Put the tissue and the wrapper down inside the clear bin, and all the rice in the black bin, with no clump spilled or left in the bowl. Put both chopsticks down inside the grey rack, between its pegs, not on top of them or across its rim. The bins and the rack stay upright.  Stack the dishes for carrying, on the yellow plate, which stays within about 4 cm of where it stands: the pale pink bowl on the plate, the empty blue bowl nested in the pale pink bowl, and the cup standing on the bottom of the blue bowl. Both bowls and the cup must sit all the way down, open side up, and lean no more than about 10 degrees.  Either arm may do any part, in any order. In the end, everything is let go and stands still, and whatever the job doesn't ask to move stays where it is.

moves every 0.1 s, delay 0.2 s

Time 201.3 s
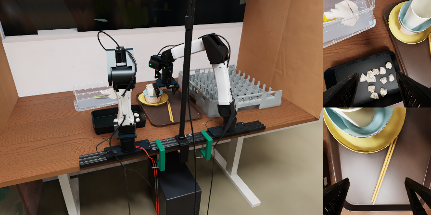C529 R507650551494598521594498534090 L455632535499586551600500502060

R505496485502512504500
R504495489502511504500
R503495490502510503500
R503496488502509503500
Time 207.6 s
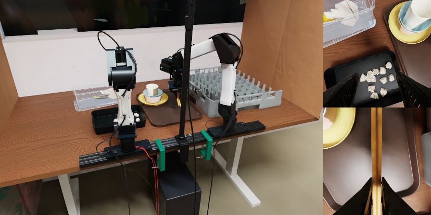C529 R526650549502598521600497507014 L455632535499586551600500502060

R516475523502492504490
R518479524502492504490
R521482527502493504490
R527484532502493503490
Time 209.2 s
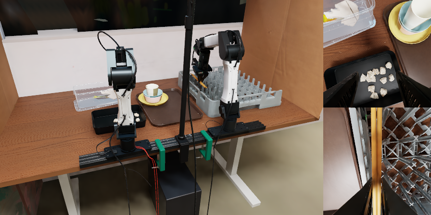C529 R560641583496598520597499524014 L455632535499586551600500502060

R513495516501496502490
R510495513501497502490
R508495512501497503490
R507495510501498503490
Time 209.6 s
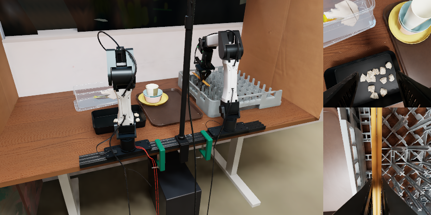C529 R565641589496598520596499528014 L455632535499586551600500502060

R507495510501498502490
R506495510
R507495510
R506495508
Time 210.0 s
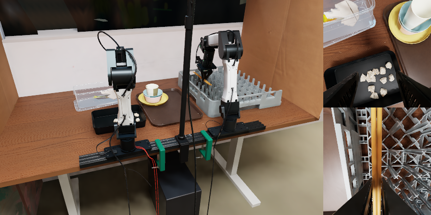C529 R567641591495598520595499530014 L455632535499586551600500502060

R504495506
R502495505
R501496504501500503490
R501496504501500503490
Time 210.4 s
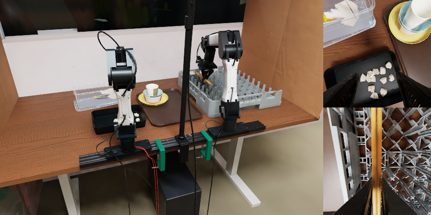C529 R569641593495598520595499531014 L455632535499586551600500502060

R501497503
R500497502
hold
hold
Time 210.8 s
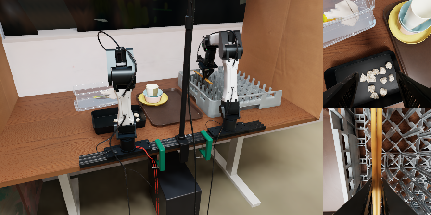C529 R569640594493598520595500531014 L455632535499586551600500502060

hold
hold
R501514503493500497490
R501525506487500495490
R501526507488499495490
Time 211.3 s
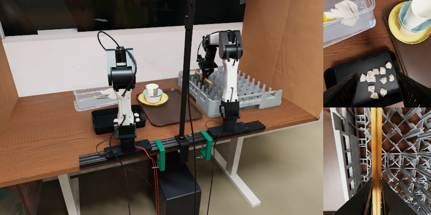C529 R569640594492598520595501531014 L455632535499586551600500502060

R501524504492499496490
R501517503496499496490
R501515502496499496490
R501515501496499496490
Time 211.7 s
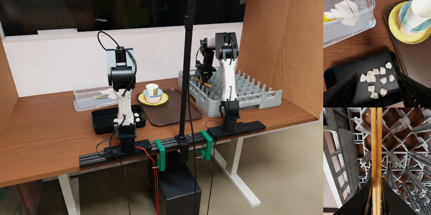C529 R569649595494600506595504531014 L455632535499586551600500502060

R501513500497499496490
R501510500498499496490
R501509500498499495490
R501510500497499495490
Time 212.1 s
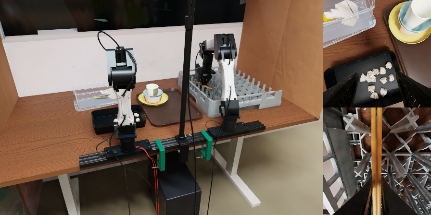C529 R569654595495600501595504531014 L455632535499586551600500502060

R502510500497499496490
R502509500498500496490
R501505500499499496490
R501502500500499497490
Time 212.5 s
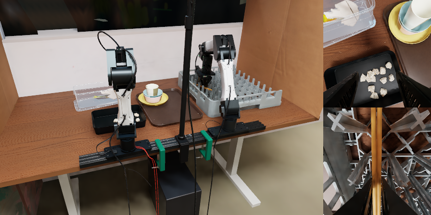C529 R569657596496600498595504530014 L455632535499586551600500502060

R501501500500499497490
R501501500500499497490
R500500500500499497527
R501501499500499497527
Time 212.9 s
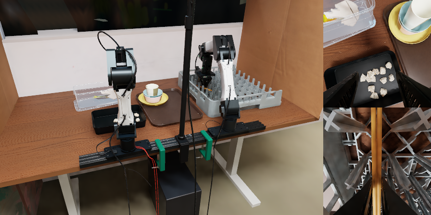C529 R569657596497600498595504530014 L455632535499586551600500502060

R500480499502500498520
R500460499504500499520
R497441501506500502509
R496429505510500503500
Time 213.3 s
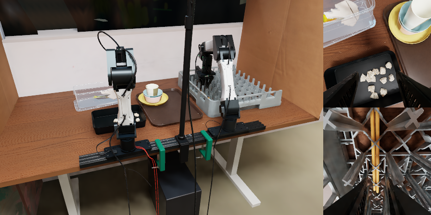C529 R571655595500600497595501531035 L455632535499586551600500502060

R496443506511500503500
R496464505509500503500
R497483500505500502500
R497489498503500502500
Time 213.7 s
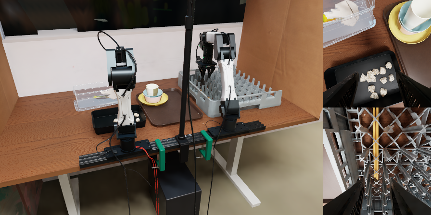C529 R570640597499600502595500531039 L455632535499586551600500502060

R497490497502500502500
R497490497
R498490498
R498491499
R498494499
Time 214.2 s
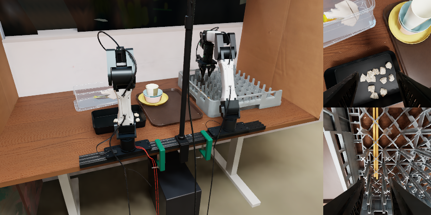C529 R570638597499600503595500531039 L455632535499586551600500502060

R498498499
hold
hold
hold
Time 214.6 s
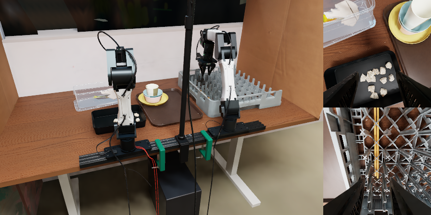C529 R570636596498600505595501531039 L455632535499586551600500502060

hold
hold
hold
hold
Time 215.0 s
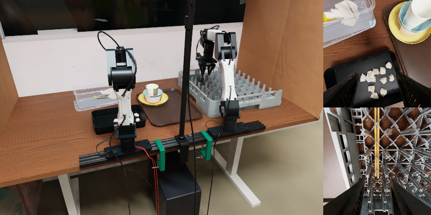C529 R570636596498600505595501531039 L455632535499586551600500502060

hold
hold
hold
hold
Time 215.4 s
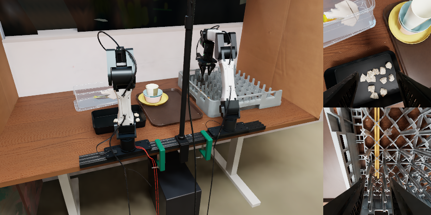C529 R570636596498600505595501531039 L455632535499586551600500502060

hold
hold
hold
hold
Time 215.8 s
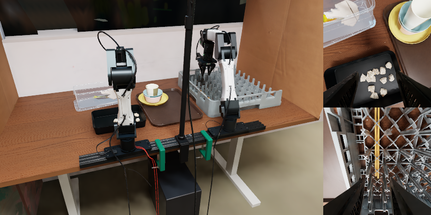C529 R570636596498600505595501531039 L455632535499586551600500502060

done
